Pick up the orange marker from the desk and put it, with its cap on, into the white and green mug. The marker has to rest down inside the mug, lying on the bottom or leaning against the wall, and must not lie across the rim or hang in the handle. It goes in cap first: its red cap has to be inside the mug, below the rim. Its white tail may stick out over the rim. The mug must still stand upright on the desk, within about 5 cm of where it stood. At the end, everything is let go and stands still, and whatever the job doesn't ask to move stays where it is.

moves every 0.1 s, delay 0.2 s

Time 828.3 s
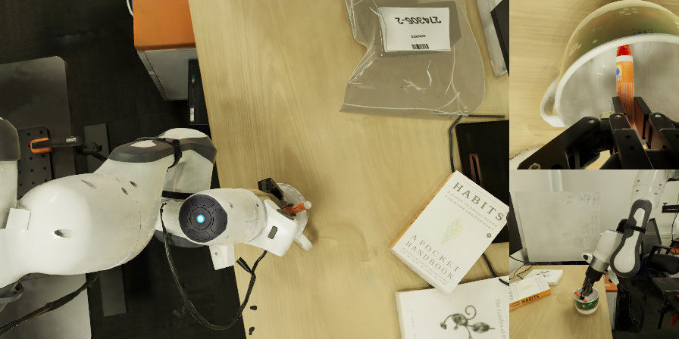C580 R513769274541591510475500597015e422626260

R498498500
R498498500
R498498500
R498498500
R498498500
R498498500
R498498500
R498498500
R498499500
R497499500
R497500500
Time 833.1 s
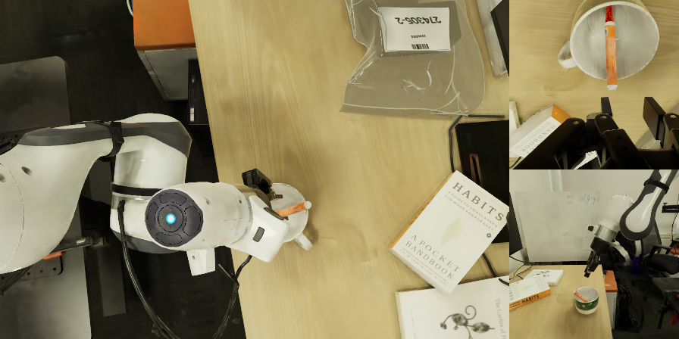C580 R506737272540591511476499597035e399603260

hold
hold
hold
hold
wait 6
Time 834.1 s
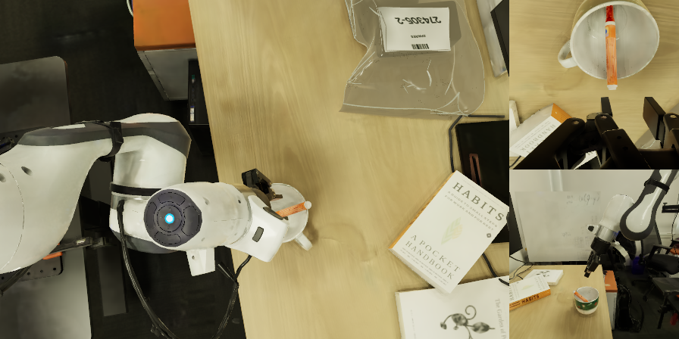C580 R506737272540591511475499597035e399603260

done
